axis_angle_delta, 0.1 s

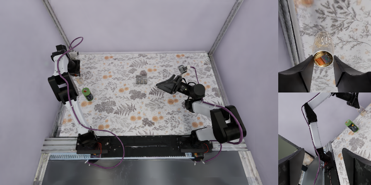R 246 -82 285, 32 91 25, 64 -1 -77, 76. L 470 473 97, 37 0 -93, -2 -100 0, 39. Camera -196 25 966, 51 0 -86, -1 -100 -1

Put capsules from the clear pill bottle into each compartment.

right position: 0.0 0.0 0.0; rotation: 0.66 0.64 0.40 0.1
left position: -0.1 0.0 -0.1; rotation: -0.04 -0.03 1.00 0.4; gripper: 5.7
